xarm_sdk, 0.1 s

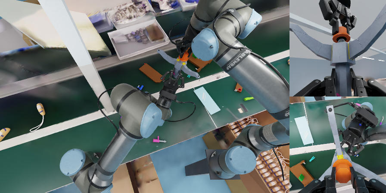R 440 -142 430, 4 12 -99, -22 97 11, 32. L 444 -129 321, 75 -38 54, -37 -92 -13, 32. Camera -80 39 1008, 46 1 -89, -1 -100 -2
right.set_servo_cartesian([440.2, -142.0, 430.0, 173.9, 3.9, -167.5])
right.set_gripper_position(310)
left.set_servo_cartesian([443.6, -128.8, 321.5, -13.6, -56.3, 169.3])
left.set_gripper_position(307)

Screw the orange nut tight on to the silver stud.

right.set_servo_cartesian([440.2, -142.0, 427.7, 173.8, 4.0, -167.6])
right.set_gripper_position(1)
left.set_servo_cartesian([443.6, -128.8, 321.5, -13.4, -56.3, 169.2])
left.set_gripper_position(1)
